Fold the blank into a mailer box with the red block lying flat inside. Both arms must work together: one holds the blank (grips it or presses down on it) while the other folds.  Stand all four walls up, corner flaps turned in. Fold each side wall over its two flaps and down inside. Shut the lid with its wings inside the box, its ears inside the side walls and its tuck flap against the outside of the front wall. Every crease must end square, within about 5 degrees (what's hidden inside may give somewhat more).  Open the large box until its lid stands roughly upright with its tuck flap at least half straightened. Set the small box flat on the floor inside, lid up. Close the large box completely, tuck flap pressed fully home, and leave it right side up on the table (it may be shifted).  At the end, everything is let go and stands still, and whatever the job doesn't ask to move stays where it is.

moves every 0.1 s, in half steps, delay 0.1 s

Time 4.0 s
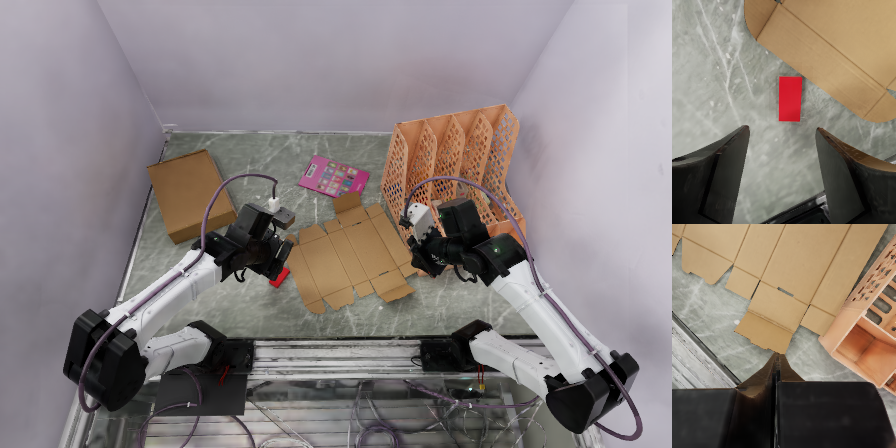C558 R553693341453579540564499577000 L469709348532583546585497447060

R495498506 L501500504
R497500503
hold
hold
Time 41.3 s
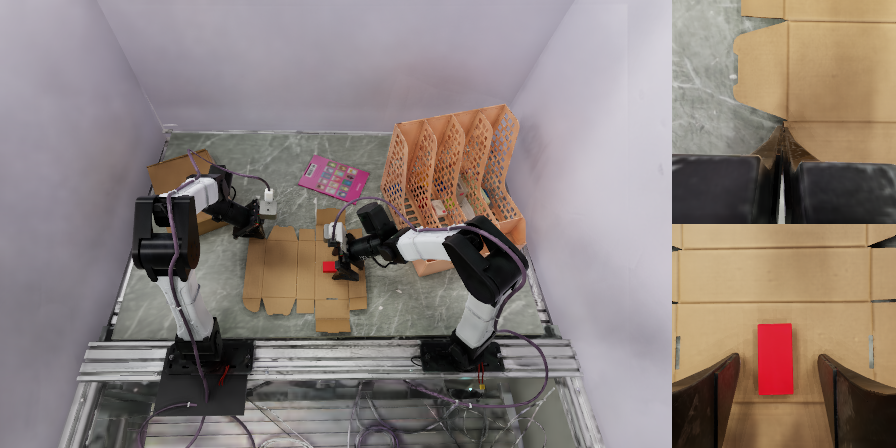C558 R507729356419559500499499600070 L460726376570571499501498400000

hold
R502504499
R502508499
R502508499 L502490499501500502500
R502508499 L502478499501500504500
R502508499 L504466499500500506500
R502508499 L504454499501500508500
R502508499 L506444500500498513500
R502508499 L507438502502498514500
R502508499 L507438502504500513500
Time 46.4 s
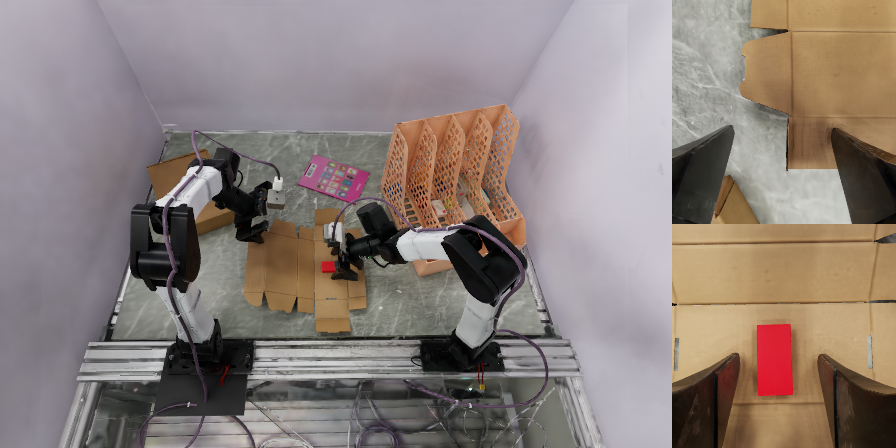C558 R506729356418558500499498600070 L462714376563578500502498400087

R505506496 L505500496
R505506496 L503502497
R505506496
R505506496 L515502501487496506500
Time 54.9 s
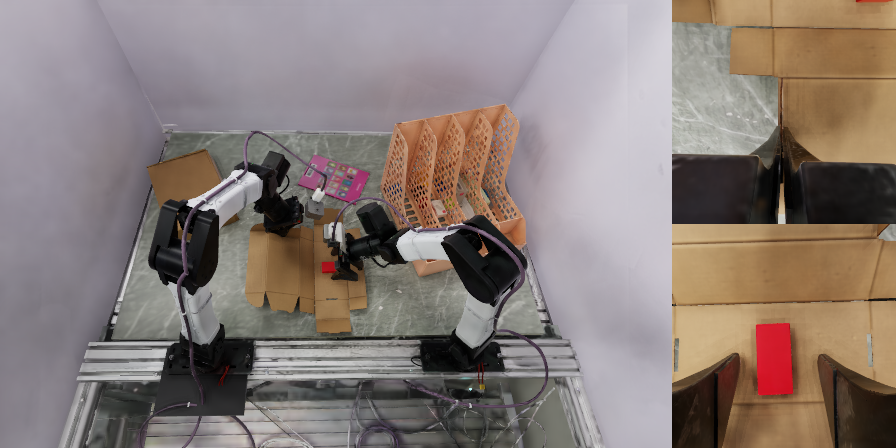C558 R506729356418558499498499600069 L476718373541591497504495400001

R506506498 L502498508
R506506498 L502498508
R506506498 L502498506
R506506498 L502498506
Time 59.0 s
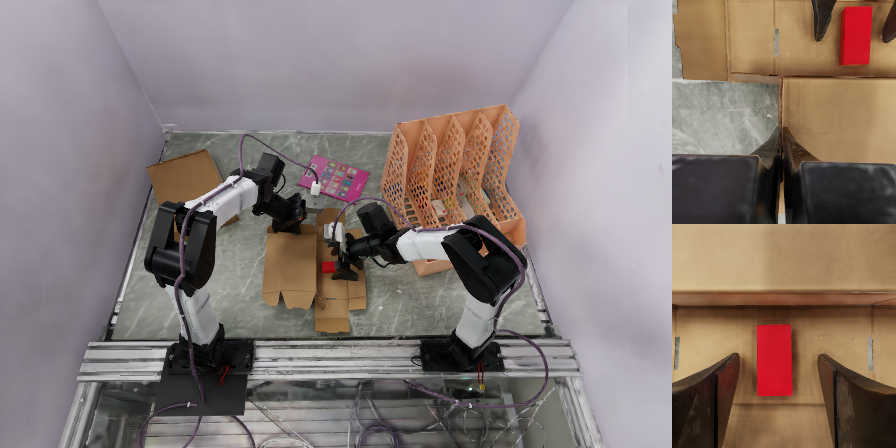C558 R506729356418558500499499600069 L486716374566575498501497400001

R505506496 L497496503
R505506496 L499496503
R505506496 L499496503
R505506496 L499496503
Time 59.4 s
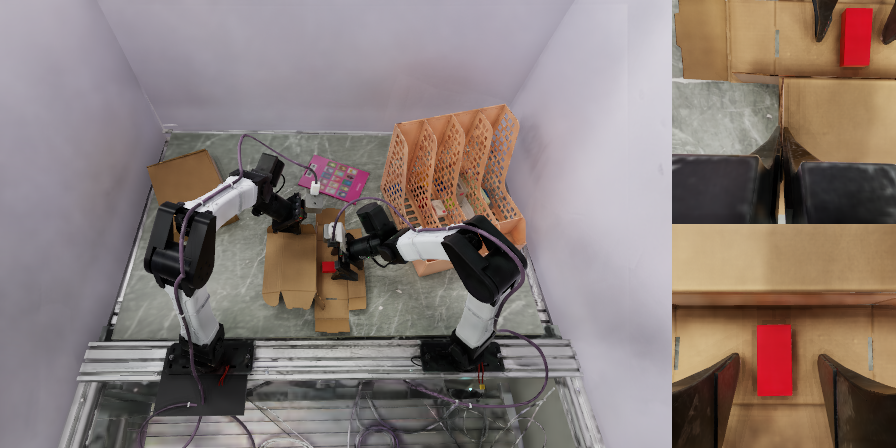C558 R506729356418558500499499600069 L486716374567574498502497400001

R506506498 L499496503
R505506496 L499498503
R506506498
R505506496 L497500503
R505506496 L497504503
R505506496 L495506504
R505506496 L495508504
R505506496 L495508504
R505506496 L497508503
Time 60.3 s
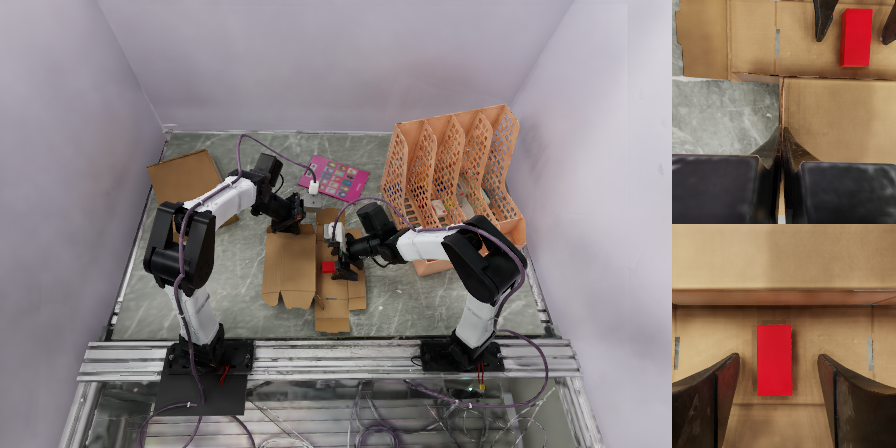C558 R506729356418558500499499600069 L486716374567574499502496400001

R505506496 L497506503
R505506496 L497506503
R506506498 L497508503
R505506496 L497506503
R505506496 L497506503
R505506496 L497506503
R505506496 L497506503
R505506496 L497506503
R506506498 L497506503
R505506496 L496506501
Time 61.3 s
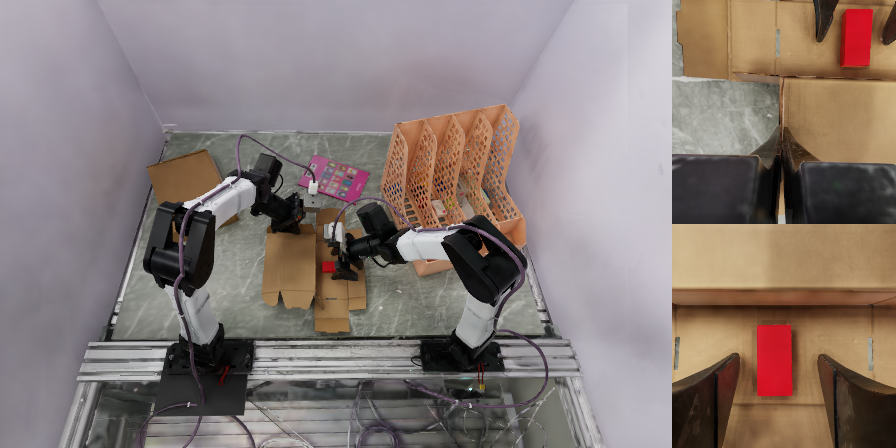C558 R506729356418558500499499600069 L486716374568573499502496400001

R511486496499500496474 L496506501
R516468497499500498474 L496506501
R521448500499502498482 L497506497
R521430502 L497506490494500502499
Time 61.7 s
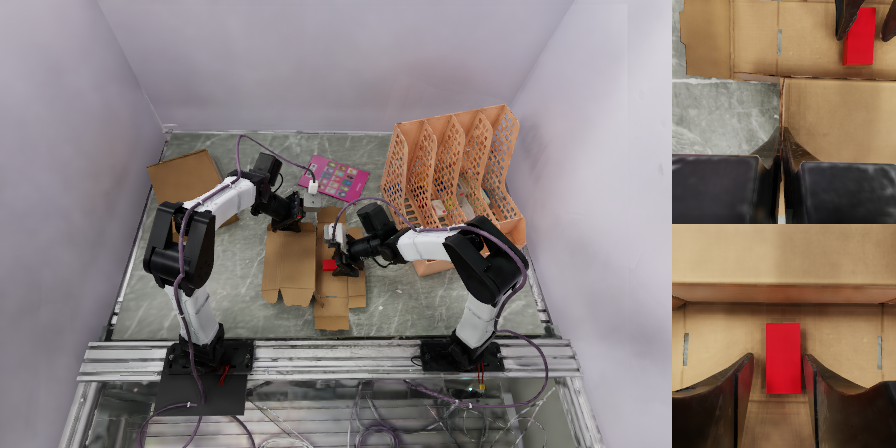C558 R507729355420560499498499600044 L486716376568573501501500400001

R520430502489510504500 L496508487492498502499
R514430506480518510500 L495508483490500503499
R506428511476524516500 L496508480489500504499
R500426513470528518500 L496508480489500504499
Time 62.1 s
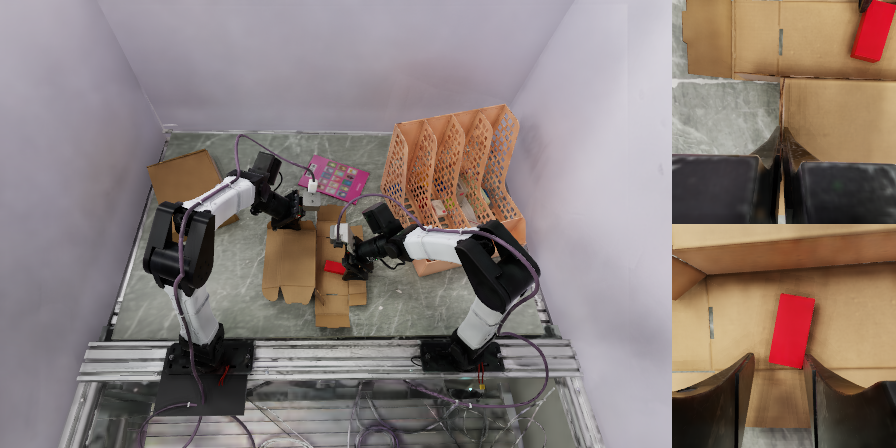C558 R514729352425566497503508600044 L486716377569573502502501400001

R499424511469530520500 L496508480490500503499
R500426506465532522500 L496508482490500503499
R500428506464532520500 L498506486492500502499
R499428503463532522500 L498506488494500502499
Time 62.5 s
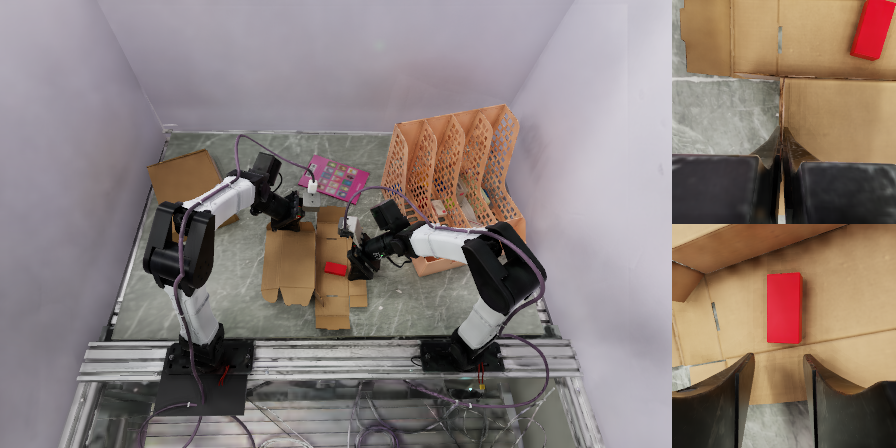C558 R519728351426568497521527594044 L486716376568573501502500400001

R498428501463532522500 L499504492
R498426501464532524500 L500504494
R499428498465532524500 L500504494
R499430498465530524500 L501504496
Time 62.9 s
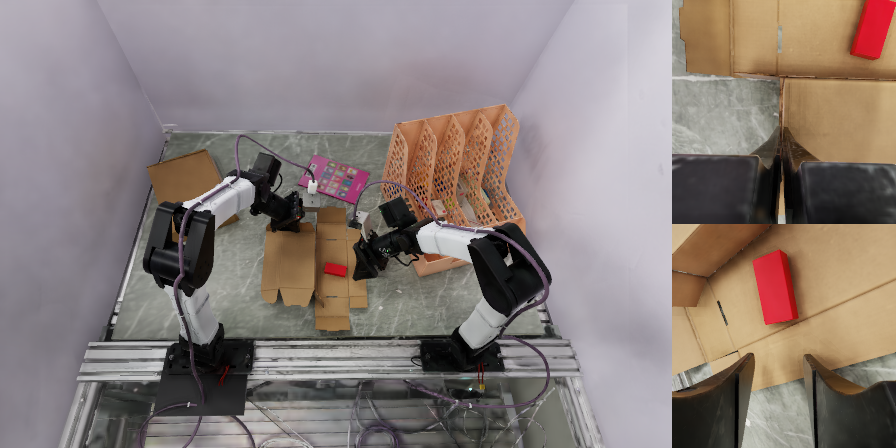C558 R523726350427568497538544581044 L485716376568573500502499400001

R499432498465530524500 L501504497
R499432498464530524500
R497438499465530524500
R496444499468530525500
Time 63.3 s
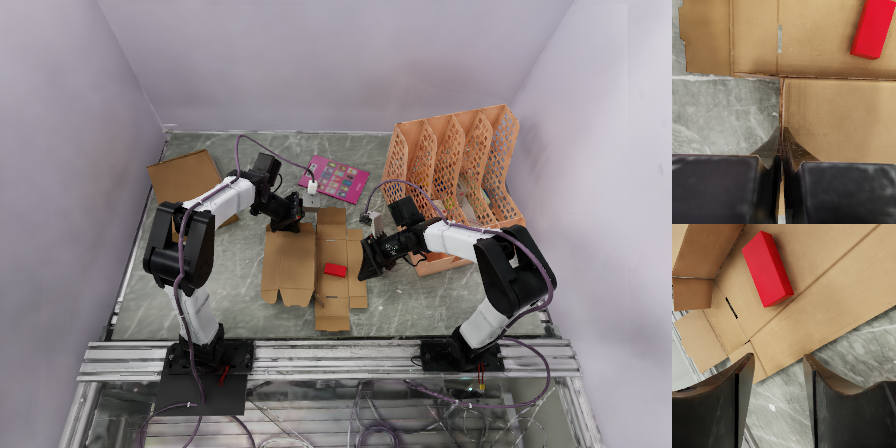C558 R528725348427568496552559562044 L485716375568573500502499400001

R494450500468530525500
R494452502470530524500
R494452508472530524500
R494454508472530524500
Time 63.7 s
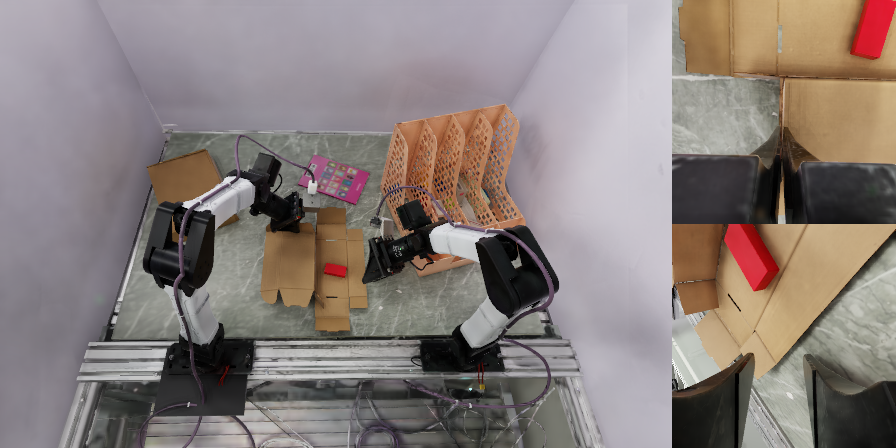C558 R531726345427568495560568542044 L485716375568573500502498400001

R487452512483520524500
R487454512484518524500
R486454515486518523500
R490458514486518521500
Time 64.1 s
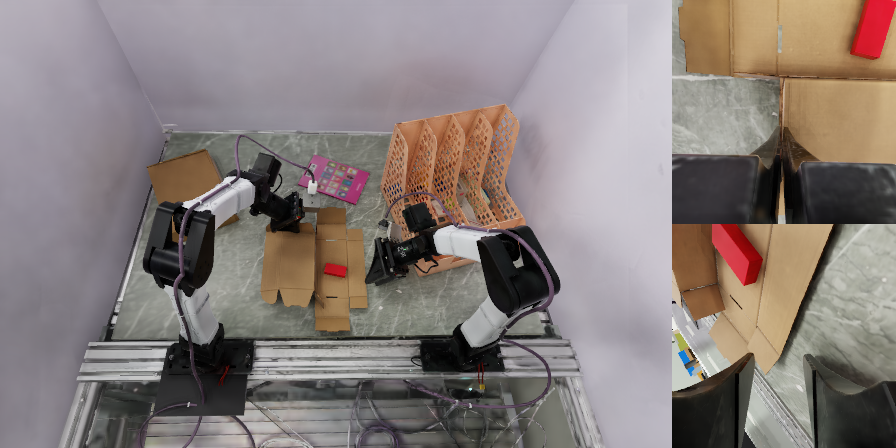C558 R533727344426567494564573523044 L485716375568573500502498400001

R491462511483520520500
R492462513482520522500
R491464511482520522500
R488462516490514522500
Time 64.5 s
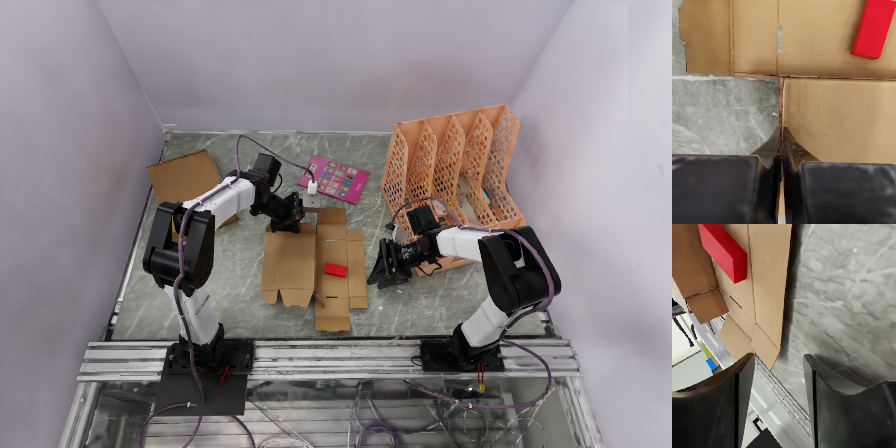C558 R535727342426567494566575506044 L485716375568573500502499400001

R483462518497508522500
R482462522502506520500
R484464524504506520500
R485464526506504519500
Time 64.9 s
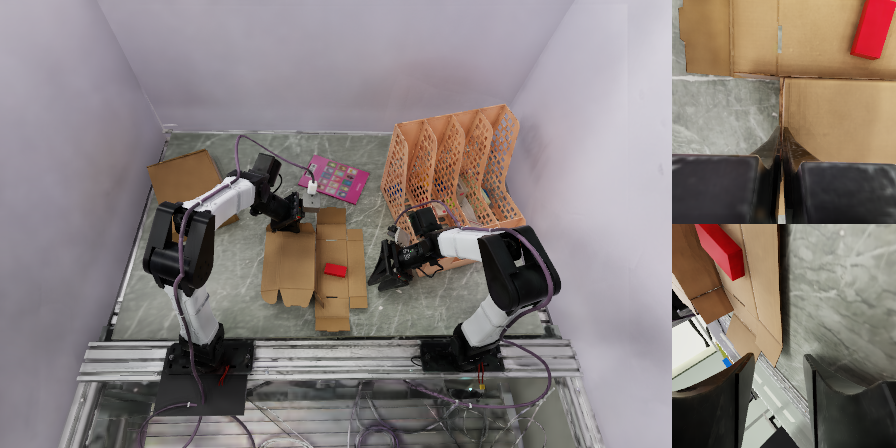C558 R535727341425565493565576500044 L485716375568573500502499400001

R485464526508504518500
R487466525509504516500
R489472525510502512500
R492478521511500507500
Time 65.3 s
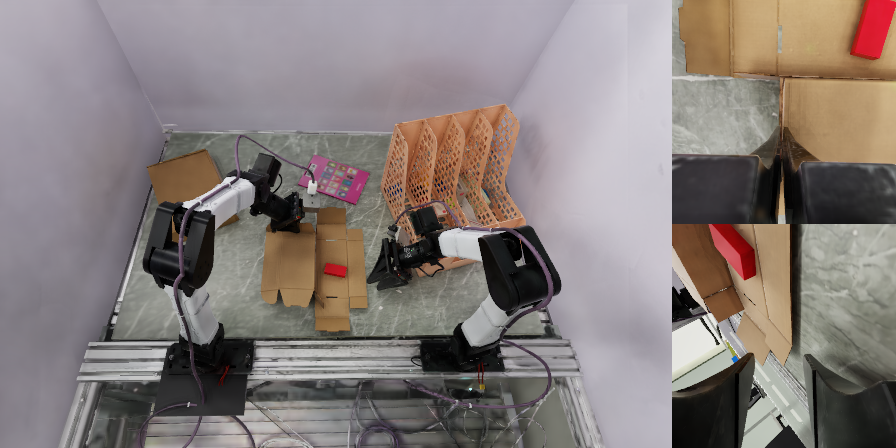C558 R534725342422562493562578497044 L485716375568573500502499400001

R495484518512500505500
R497486516511500503500
R496488514509500501500
R499494509
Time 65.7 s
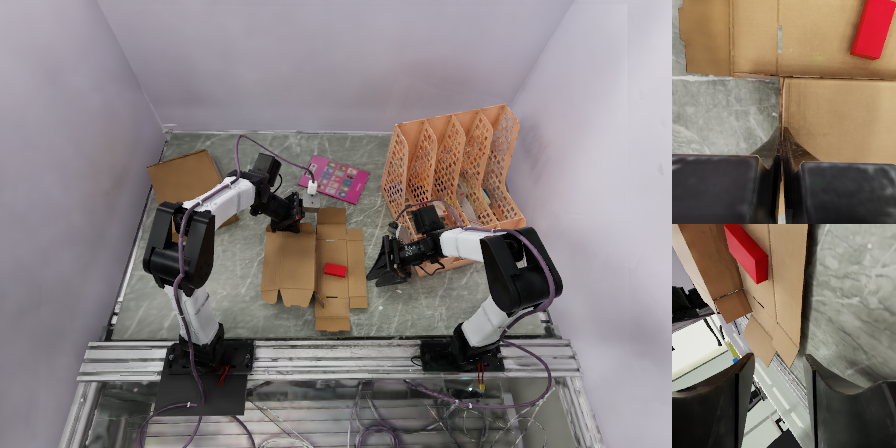C558 R533723343419559496559581499044 L485716375568573500502499400001

R499500504
hold
R501504497
R501504497
R501504497
R501504497
R501504497
R501504497
R501504497
R501504497
R501504497
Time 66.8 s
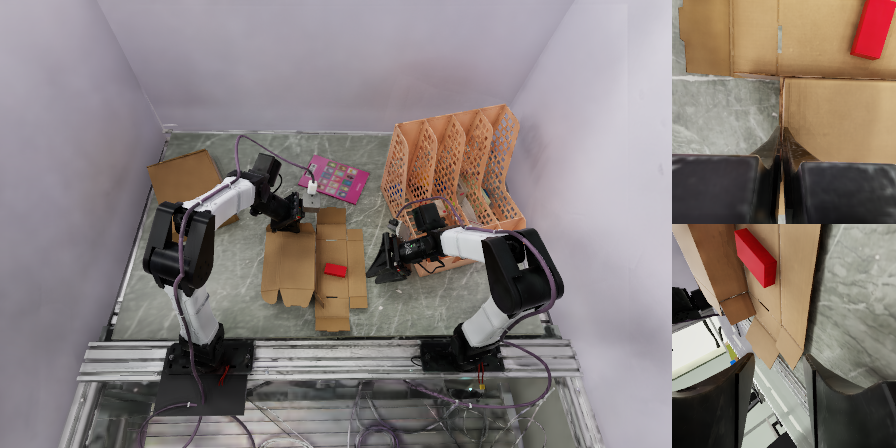C558 R533722345419559497559581500044 L485716375568573500502499400001

R501504497
R502512472499500498486
R505520448500500500486
R507528422500500500490
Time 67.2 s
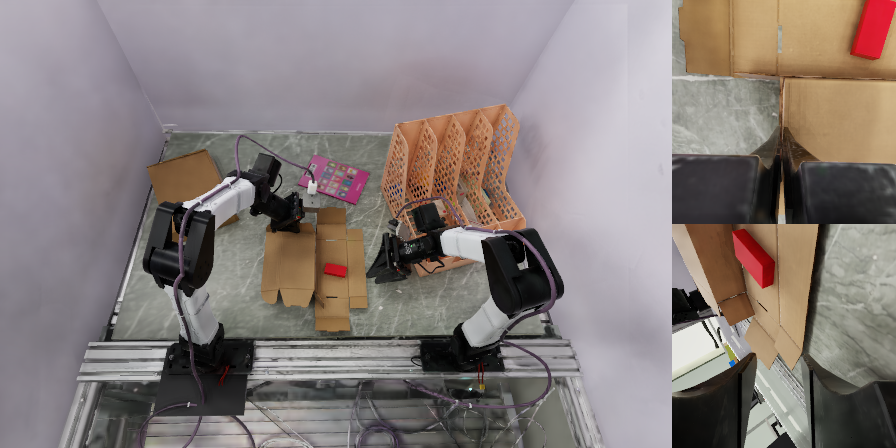C558 R533723344420559497559580501036 L485716375568573500502499400001

R507530410
R495520437
R483512466
R477508486
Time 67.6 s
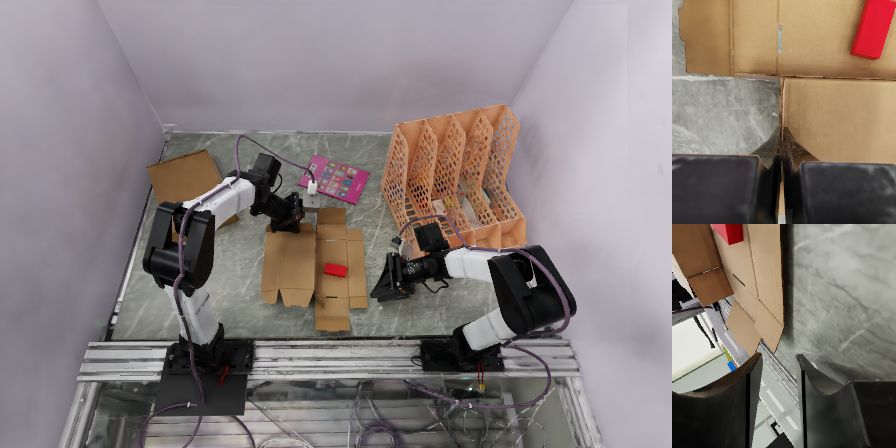C558 R535727333421561497561579500030 L485716375568573500502499400001

R475508489
R477510486
R478510484495500504500
R479510486495500504500
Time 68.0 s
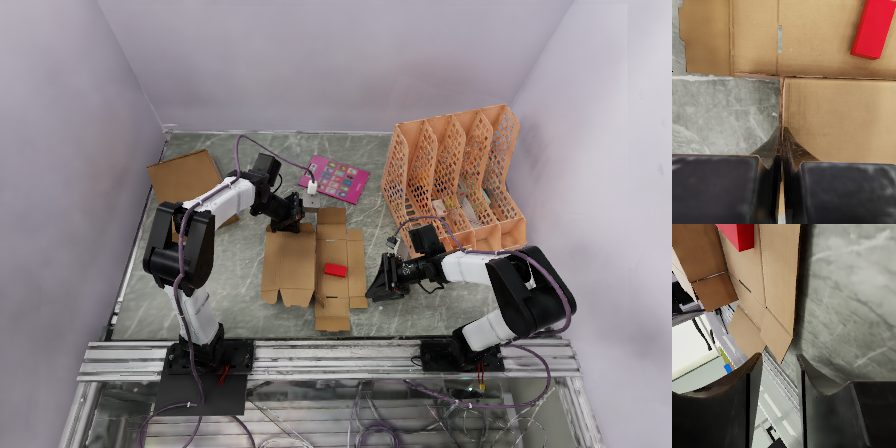C558 R532727333420561499561580502030 L485716375568573500502499400001

R480510483492500502500
R481510491492500502500
R479510500494500502500
R483508512
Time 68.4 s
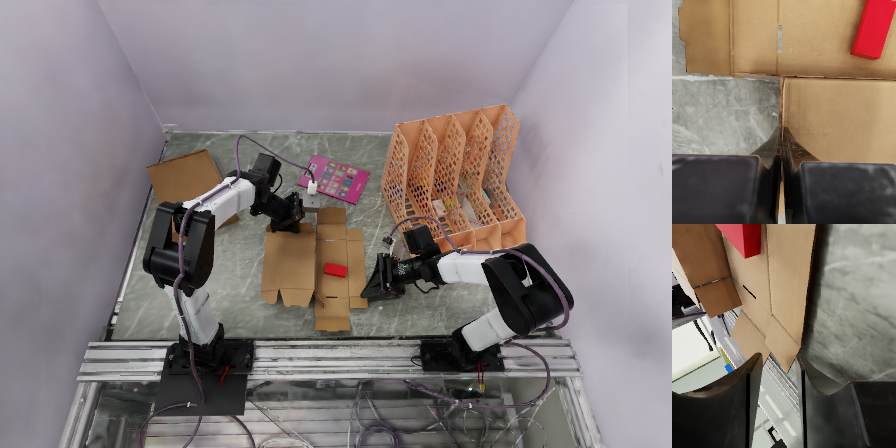C558 R529728333421561498561579501030 L485716375568573500502499400001

R482502522
R482496531500498506500
R484496530500498506500
R486498528500496506500
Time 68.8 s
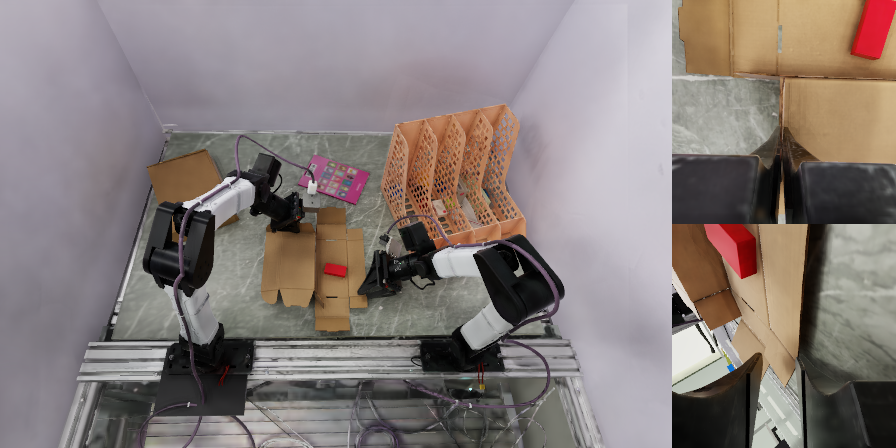C558 R527729337421562498562579499030 L485716375568573500502499400001

R486496523500496506500
R489496518500496506500
R494498506500496506500
R495498504497496505500
